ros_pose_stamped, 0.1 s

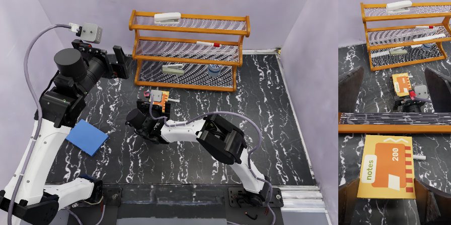R 362 76 85, 96 -13 -25, -14 -99 0, 80. L 324 176 428, 93 -34 -11, -33 -94 12, 92. Camera -189 4 946, 52 2 -86, 1 -100 -2
right_pose: {position: {x: 0.3617, y: 0.0758, z: 0.0852}, orientation: {x: 0.787, y: -0.054, z: 0.613, w: 0.043}}
right_gripper: {position: 0.0796}
left_pose: {position: {x: 0.3239, y: 0.1763, z: 0.4281}, orientation: {x: 0.739, y: -0.085, z: 0.649, w: 0.156}}
left_gripper: {position: 0.0918}

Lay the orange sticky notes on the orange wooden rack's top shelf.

right_pose: {position: {x: 0.3659, y: 0.0648, z: 0.1018}, orientation: {x: 0.788, y: -0.052, z: 0.612, w: 0.043}}
right_gripper: {position: 0.0578}
left_pose: {position: {x: 0.3239, y: 0.1763, z: 0.4282}, orientation: {x: 0.739, y: -0.085, z: 0.650, w: 0.156}}
